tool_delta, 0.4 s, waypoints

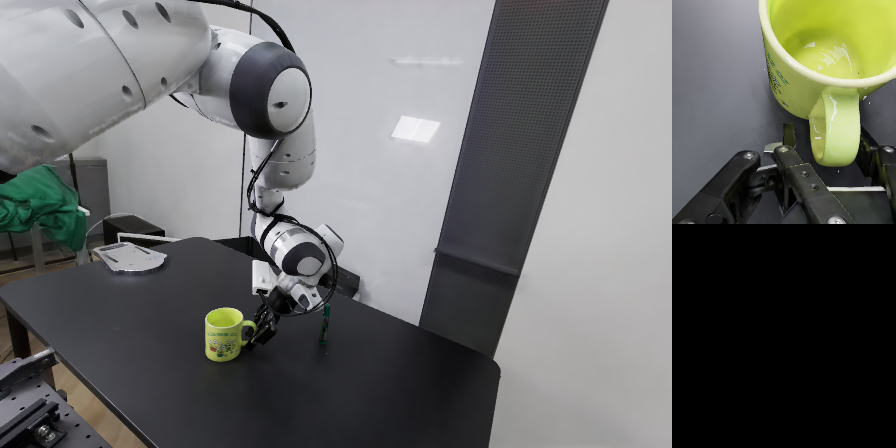R -147 542 701, -51 85 -12, -23 0 97, 45. Camera 573, 4 29 96, 99 -13 0

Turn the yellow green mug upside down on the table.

R502500500500501500501
